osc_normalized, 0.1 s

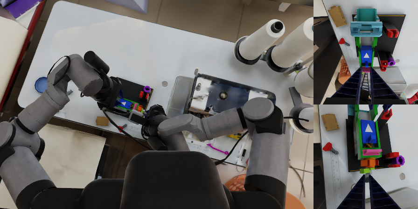R 307 42 81, 41 40 -82, 89 -37 26, 11. L 346 137 149, -7 -23 -97, 95 -32 1, 19. Camera 145 -1 1159, 18 0 -98, 0 -100 0

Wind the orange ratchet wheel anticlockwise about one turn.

[0.005, -0.001, 0.000, 0.000, 0.000, 0.000, 1.00, 0.000, 0.000, 0.000, 0.000, 0.000, 0.000, 0.62]
